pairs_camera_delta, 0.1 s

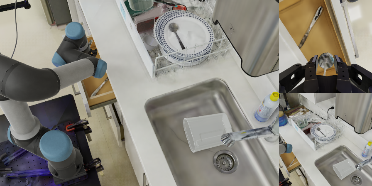R -263 -171 1691, 1 30 96, -100 -4 2, 33. Camera 1419, 0 -50 -86

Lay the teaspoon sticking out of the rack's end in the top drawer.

position x=-1 y=+0 z=+9 rotation rx=+0.1 ry=+0.1 rz=+0.0 grip=-33
